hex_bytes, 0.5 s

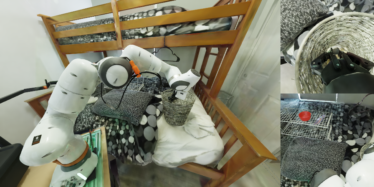R 259 446 632, -18 88 44, 92 0 39, 22. Camera 620, -2 48 88, 100 5 0

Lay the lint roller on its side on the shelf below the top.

9CA7F74AF84B801785FF9
